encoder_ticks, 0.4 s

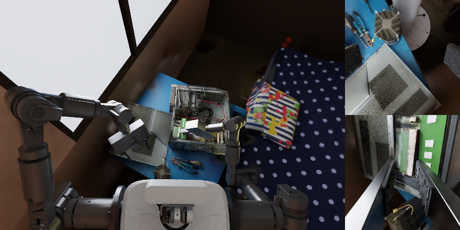R joints 125 -95 -91 -94 43 110 33, 429 -57 205, 14 69 -71, -6 -71 -71, 22. L joints 137 -94 48 106 6 42 102, 265 168 333, -33 -24 -91, -60 80 0, 94. Camera 7 20 1339, 42 -1 -91, 1 -100 2
3475,969,1010,975,2540,3295,2421,22,3603,978,2590,3251,2118,2529,3213,94

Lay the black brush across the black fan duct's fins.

3506,971,1027,963,2551,3335,2442,21,3603,978,2590,3251,2118,2529,3213,94
